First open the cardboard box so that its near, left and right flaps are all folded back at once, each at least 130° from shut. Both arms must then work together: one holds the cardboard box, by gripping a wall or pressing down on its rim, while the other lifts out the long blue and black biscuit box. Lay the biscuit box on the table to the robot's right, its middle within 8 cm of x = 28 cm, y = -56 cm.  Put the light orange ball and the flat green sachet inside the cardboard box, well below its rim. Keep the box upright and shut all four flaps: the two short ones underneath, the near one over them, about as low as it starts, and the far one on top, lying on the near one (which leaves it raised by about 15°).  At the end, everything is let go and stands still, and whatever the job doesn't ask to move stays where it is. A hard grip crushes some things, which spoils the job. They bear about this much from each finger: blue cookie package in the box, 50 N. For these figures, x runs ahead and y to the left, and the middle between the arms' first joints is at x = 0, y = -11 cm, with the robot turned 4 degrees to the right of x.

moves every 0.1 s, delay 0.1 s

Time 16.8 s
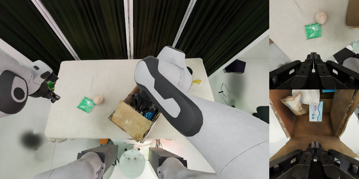C569 R502650278461577450578500438001e554550205 L409640297500600500578500438001e441557183

R485489480
R479482472
R485485480
R486493481501500500499
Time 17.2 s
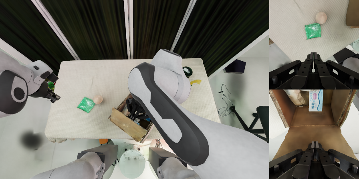C569 R496645269461577450578500438001e555551196 L409640297500600500578500438001e441557183

R483498479
R476495470502500499499
R484494479
R486500482503500498499
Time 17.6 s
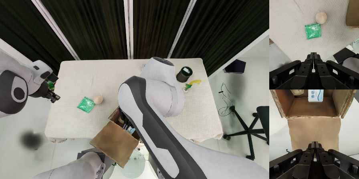C569 R489643260462579451579500438001e557552188 L409640297500600500578500438001e441557183

R483506480503500498499
R475508470504500497499
R483503478504501498499
R498505497505499493540
